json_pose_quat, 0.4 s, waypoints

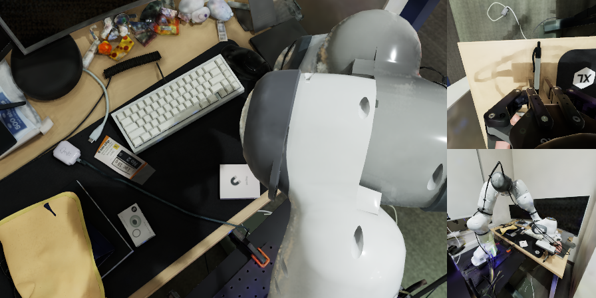R 258 -484 18, 0 0 -100, 16 99 0, 26. Camera 125 12 936, 25 -25 -93, -71 -71 0
{"arm": {"position": [0.258, -0.484, 0.018], "rotation": [0.001, -0.080, -0.997, -0.001], "gripper": 0.026}}

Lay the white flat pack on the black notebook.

{"arm": {"position": [0.258, -0.484, 0.033], "gripper": 0.066}}
